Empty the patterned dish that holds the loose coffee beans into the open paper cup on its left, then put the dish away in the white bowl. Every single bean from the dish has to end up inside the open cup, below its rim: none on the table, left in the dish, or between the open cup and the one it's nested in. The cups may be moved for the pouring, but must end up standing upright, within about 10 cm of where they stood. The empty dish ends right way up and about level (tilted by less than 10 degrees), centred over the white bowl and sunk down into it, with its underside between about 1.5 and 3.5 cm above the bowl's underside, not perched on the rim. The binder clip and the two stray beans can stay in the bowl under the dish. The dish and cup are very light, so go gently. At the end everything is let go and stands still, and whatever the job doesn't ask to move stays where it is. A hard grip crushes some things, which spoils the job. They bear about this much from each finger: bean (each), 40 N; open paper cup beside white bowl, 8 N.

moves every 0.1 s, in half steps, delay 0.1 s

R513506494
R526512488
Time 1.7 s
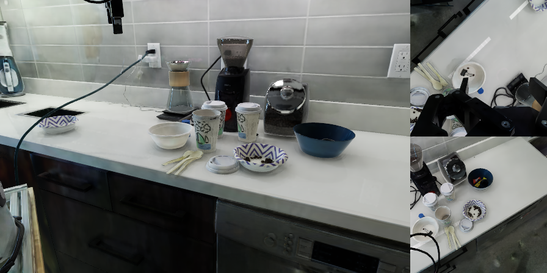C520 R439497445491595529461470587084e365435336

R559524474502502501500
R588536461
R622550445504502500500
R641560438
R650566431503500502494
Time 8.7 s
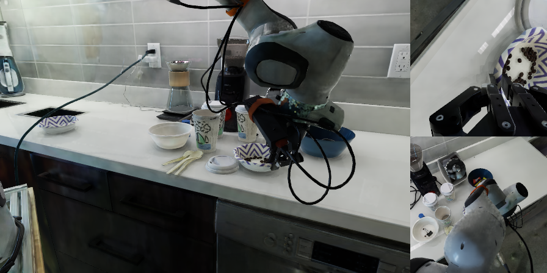C520 R540579409487591539471459587011e448456375

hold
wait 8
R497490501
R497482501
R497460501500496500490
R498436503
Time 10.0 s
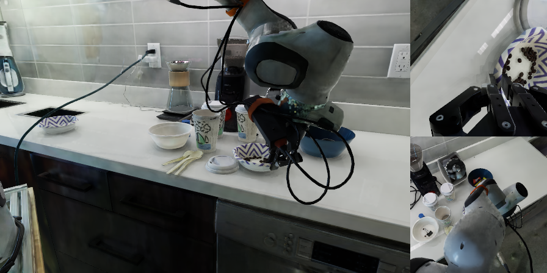C520 R540579409487591539471459587011e448455375

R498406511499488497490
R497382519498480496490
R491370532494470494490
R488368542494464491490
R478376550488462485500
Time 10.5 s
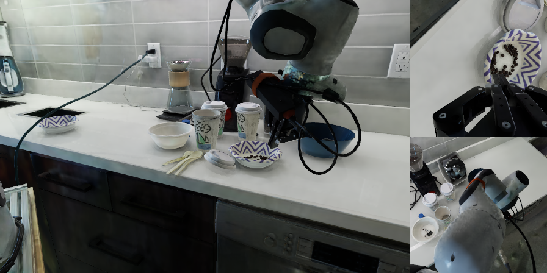C520 R540564413484592536461461583001e444451374

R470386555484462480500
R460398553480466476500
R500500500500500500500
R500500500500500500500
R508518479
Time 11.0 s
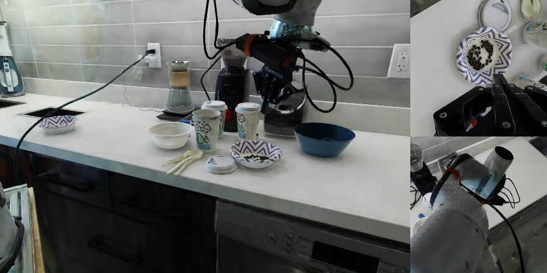C520 R536548423486596526445471578000e436446376

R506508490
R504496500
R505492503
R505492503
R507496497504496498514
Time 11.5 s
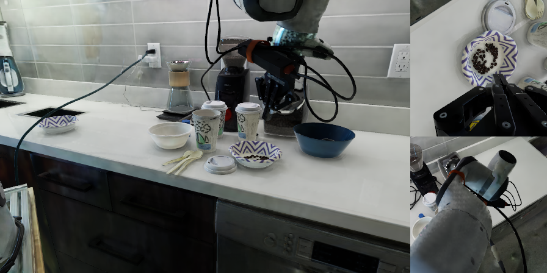C520 R537550421485595526447470579000e438447376

R507500488504496498514
R510514473504502500527
R514526459506508502519
R515546450511522505523
R513562449516532508518
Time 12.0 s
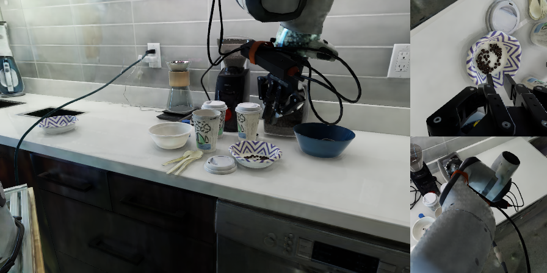C520 R538551417485595527448469580023e439447375

R511578460517538506510
R508586472517540506500
R504586490512528503500
R500578504507516500500
R500556512504508498500
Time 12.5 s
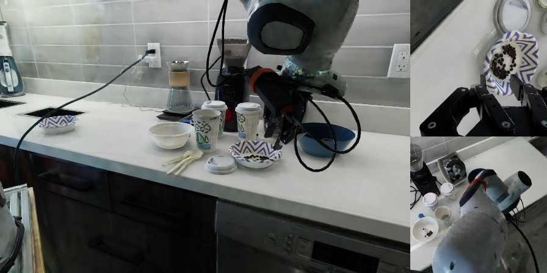C520 R539565410485591538467460585037e443450373

R501544517502504497500
R502536515503504495500
R503528514503502495500
R502528511503502495500
R502526508
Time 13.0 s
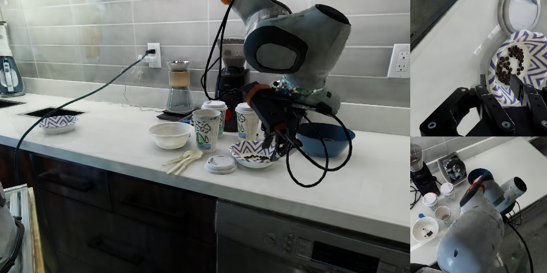C520 R538572413485591538469459586037e445453374

R502524508503502495500
R502524508
R501524510
R502520508
R501516506
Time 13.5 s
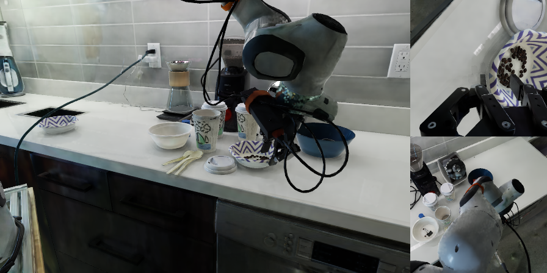C520 R538576414485591539469459586037e446454375

R501514506
R502510504
R502508504
R503508502
R503508502
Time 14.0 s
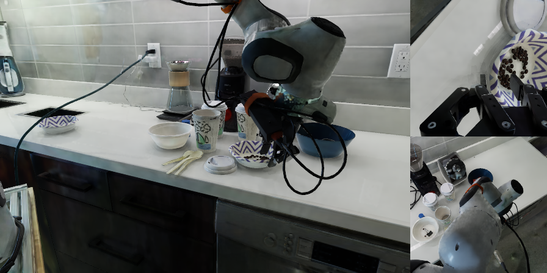C520 R538577415486591539469459586037e447455375

R502506501500502496462
R500504500501502498462
R500500500501500498465
R498498499500500500474
R498496499500500500482
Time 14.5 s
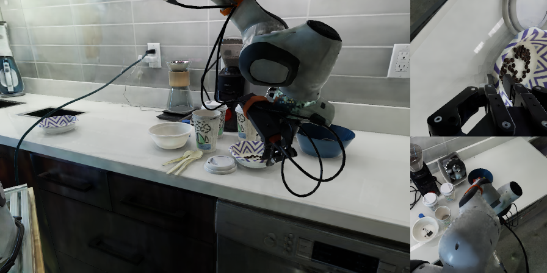C520 R538578415488591539469459586014e447455376

R498496499500500500489
R498496499500500500490
R498496499500500500490
R498496499
R498496499
R498496499
R498496499
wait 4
